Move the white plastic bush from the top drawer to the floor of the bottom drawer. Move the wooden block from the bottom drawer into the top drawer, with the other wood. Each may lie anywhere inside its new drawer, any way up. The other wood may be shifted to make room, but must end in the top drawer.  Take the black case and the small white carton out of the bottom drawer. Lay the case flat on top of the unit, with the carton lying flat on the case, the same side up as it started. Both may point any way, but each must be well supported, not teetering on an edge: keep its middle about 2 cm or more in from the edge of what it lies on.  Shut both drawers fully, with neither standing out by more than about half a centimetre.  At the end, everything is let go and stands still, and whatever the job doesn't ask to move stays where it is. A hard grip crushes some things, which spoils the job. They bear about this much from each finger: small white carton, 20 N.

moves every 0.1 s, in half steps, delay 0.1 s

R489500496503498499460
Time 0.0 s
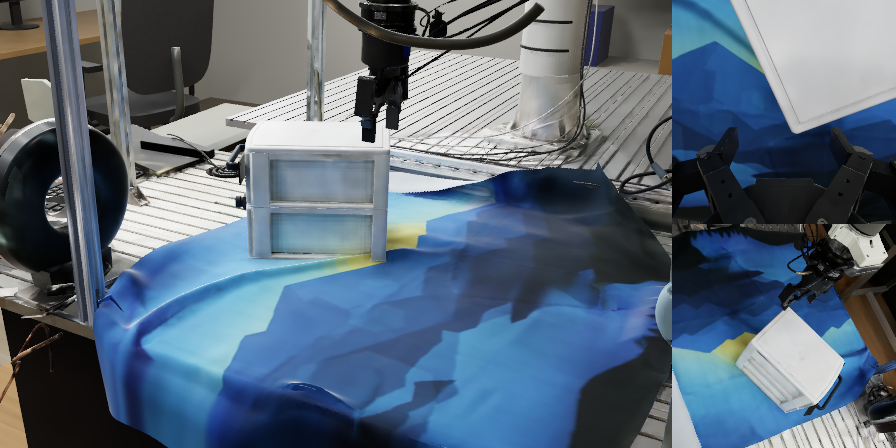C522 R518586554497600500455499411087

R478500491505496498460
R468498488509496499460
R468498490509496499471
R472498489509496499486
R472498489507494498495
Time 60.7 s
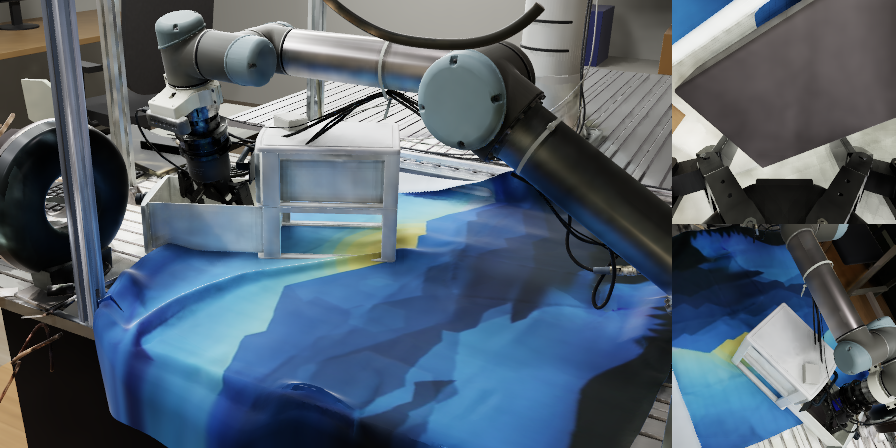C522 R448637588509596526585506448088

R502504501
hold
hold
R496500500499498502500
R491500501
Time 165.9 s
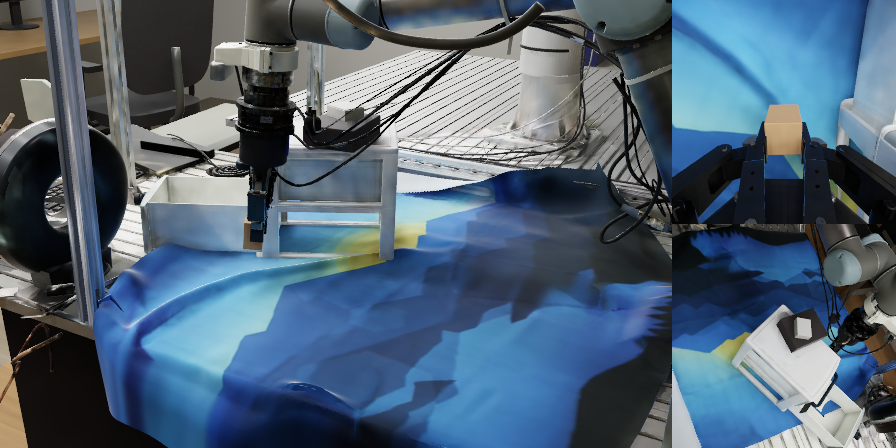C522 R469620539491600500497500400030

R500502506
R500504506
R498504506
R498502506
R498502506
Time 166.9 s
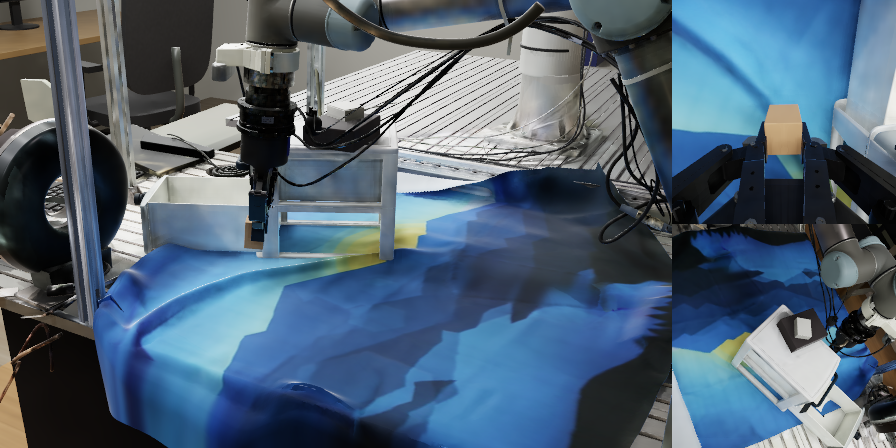C522 R469621541492600500497500400030

hold
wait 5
R489500500
R477500500
R468500501
R477500500
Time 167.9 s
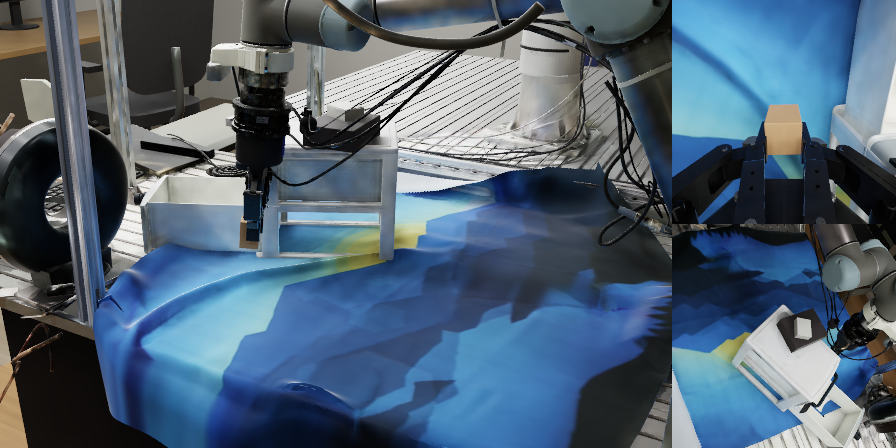C522 R465621542491600500497500400030

R478500500500502500490
R474500501
R467500502
R474502501
R476502502
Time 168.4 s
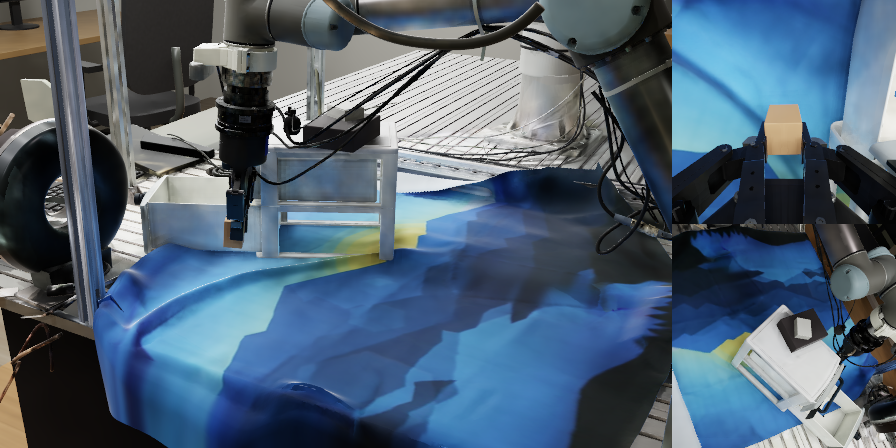C522 R460621542491600500496499400030

R474500501
R467500502
R469500503
R468502505
R471500504
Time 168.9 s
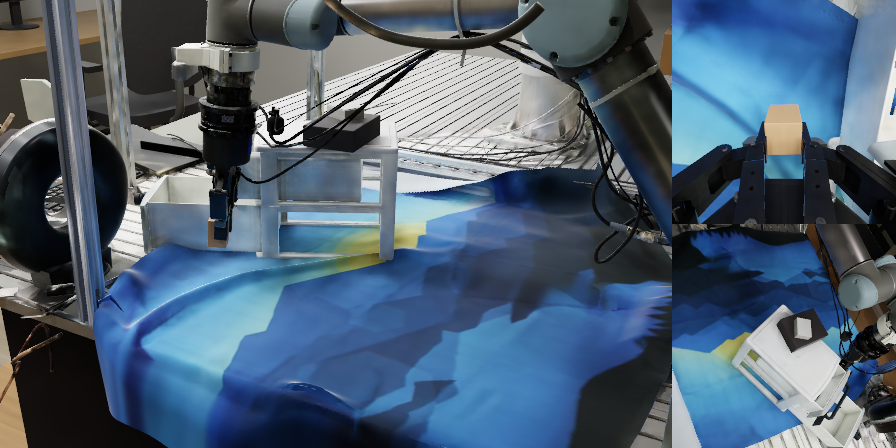C522 R453621543491600500496499400030

R470502501
R470500501
R468500501
R467500502
R467500502
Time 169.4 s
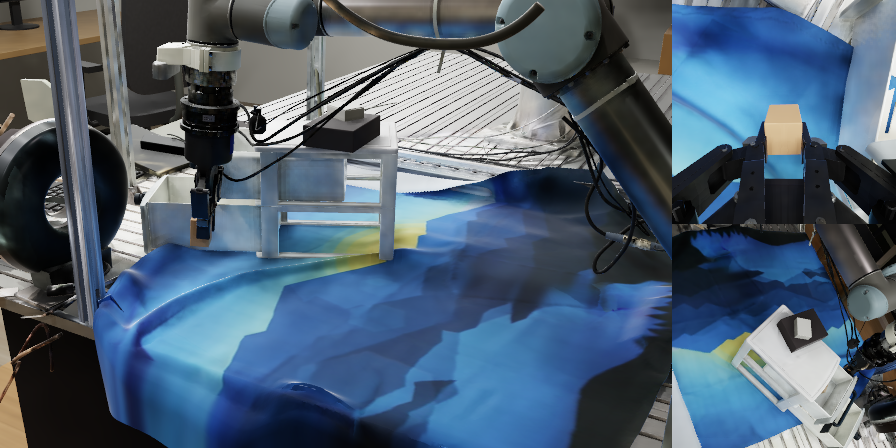C522 R446621543491600500496499400030

R467502502
R474502501
R474502501
R472500500
R468500501501500503490
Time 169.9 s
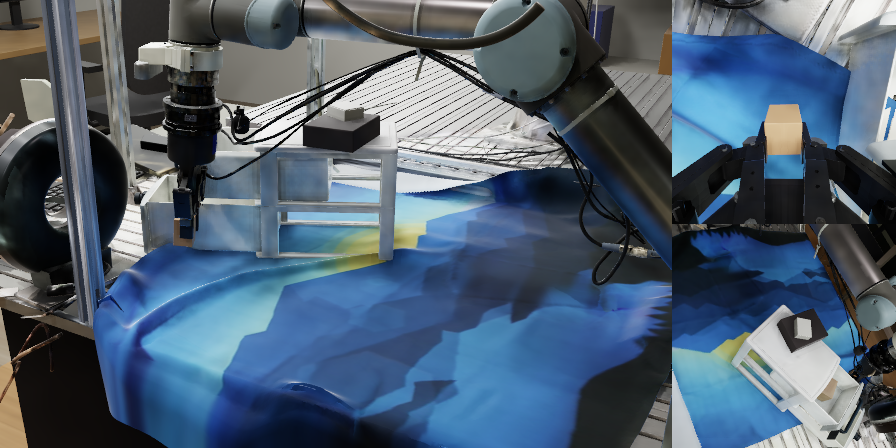C522 R439621544491600500496499400030

R472500500
R475500499
R477500500
R479502498
R481502499
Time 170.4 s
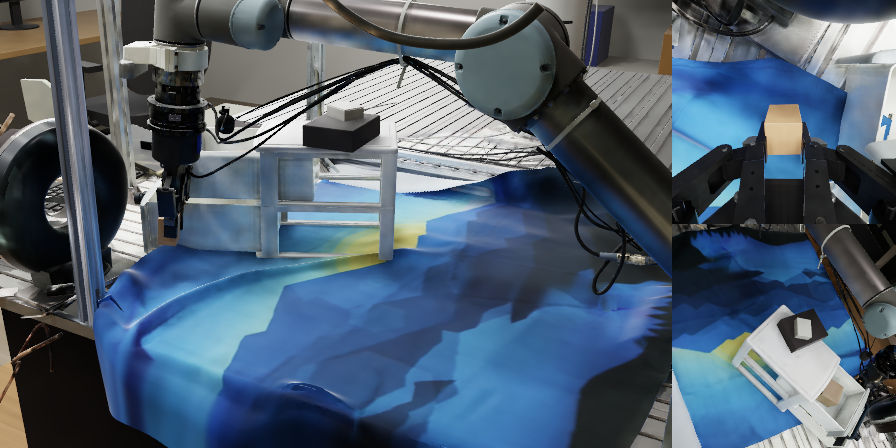C522 R434621544490600500496500400030

R484502498
R485500499
R487500499
R487500499
R488502498
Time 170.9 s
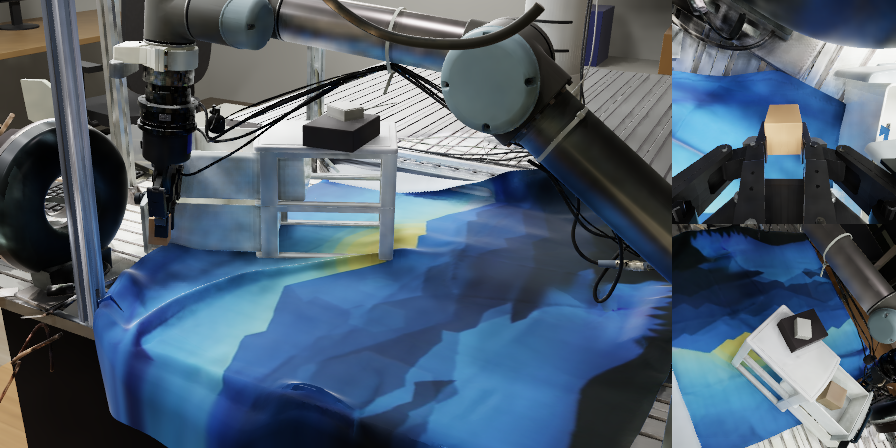C522 R430621544490600500496500400030

R490502498
R490502498
R492500499
R492500499
R494500498
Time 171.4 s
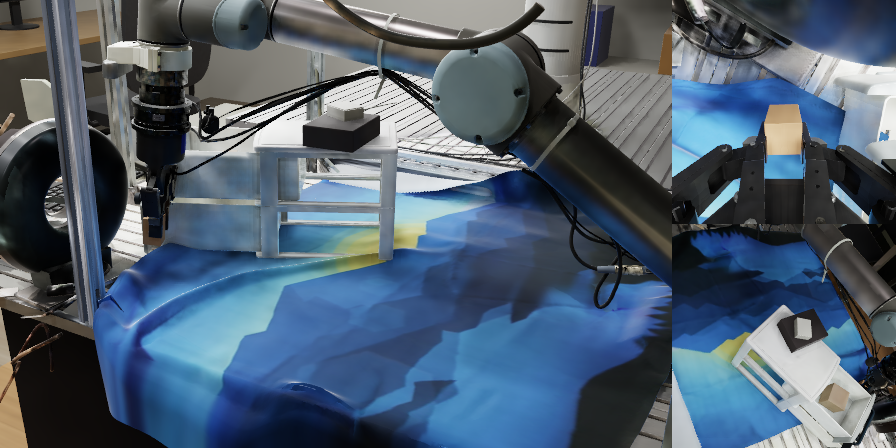C522 R428621545490600500496500400030

R494502498
R494502498
R494500500
R494500500
R494500498
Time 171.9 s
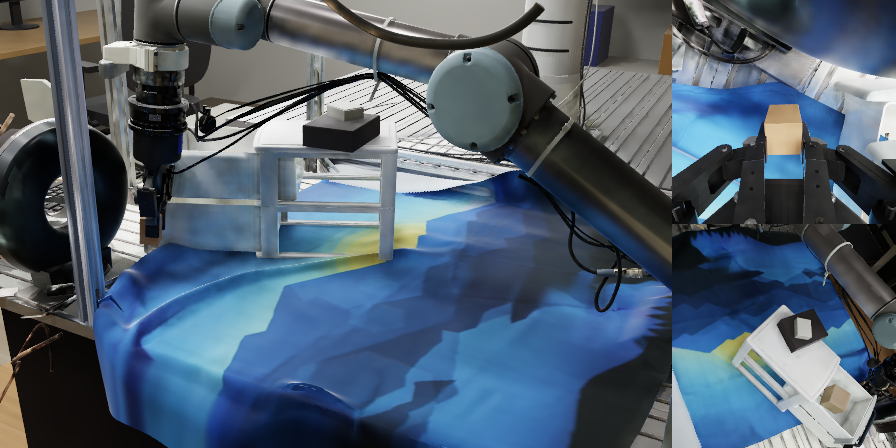C522 R427621545490600500496500400030

R494502498
R494502498
R494502500
R494500498
R494500498
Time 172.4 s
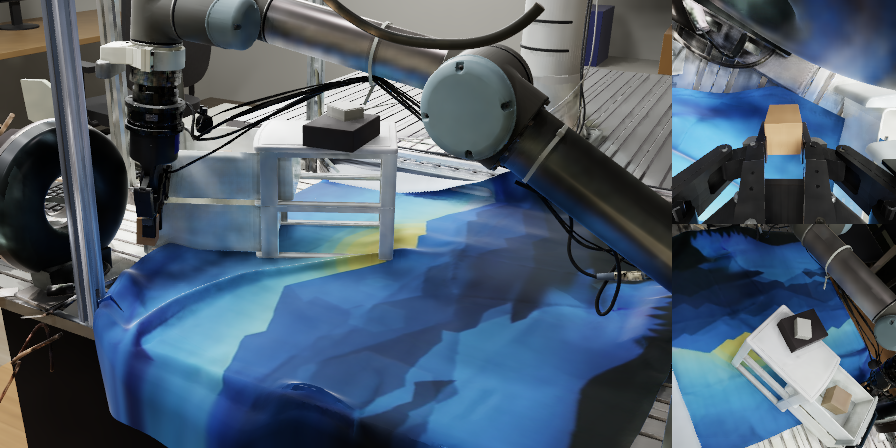C522 R426621545490600500496500400030

hold
hold
hold
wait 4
R515482489
R530464477
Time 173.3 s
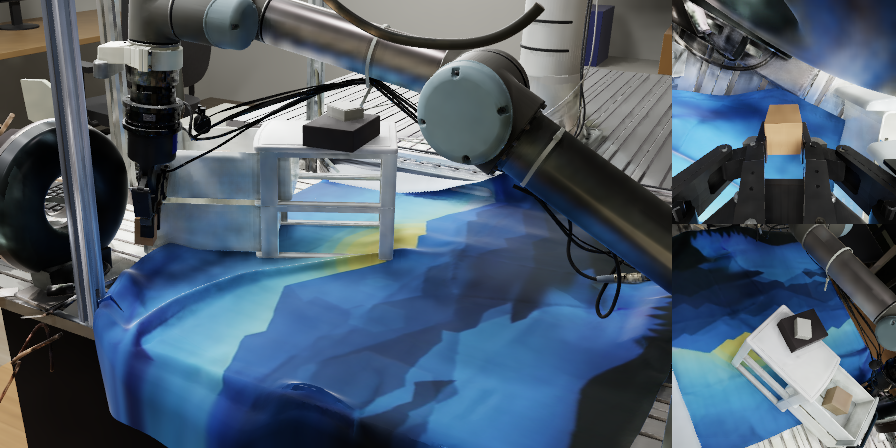C522 R426621544491600500496500400030

R542422480500500504490
R538392491502500507490
R538376502501500509490
R537376503501500509490
R537378516501500509490
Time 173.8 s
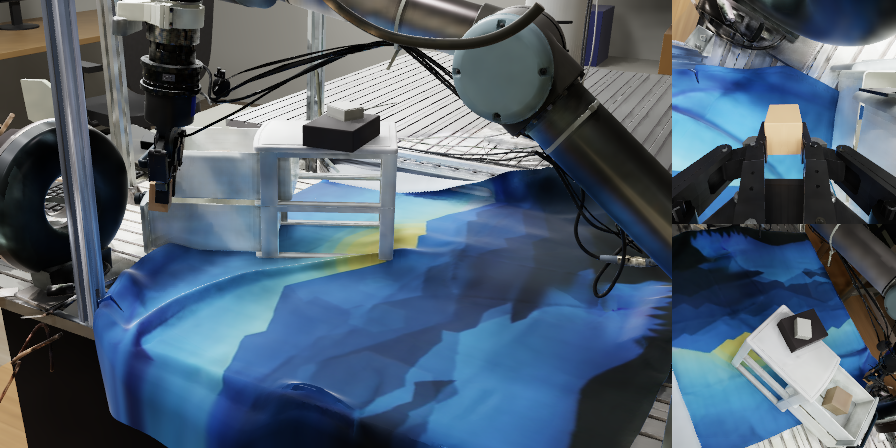C522 R435599541486599501496500400030

R535384526503500508490
R523424536504500506490
R512460535504500506490
R504486536
R504486534505500504490
